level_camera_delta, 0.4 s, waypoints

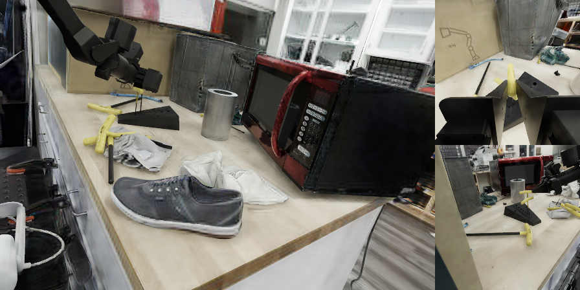R -225 154 848, 15 34 93, 98 8 -19, 10. Camera 301, 7 36 93, 98 -18 0

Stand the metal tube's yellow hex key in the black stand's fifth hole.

R500510500500500500493
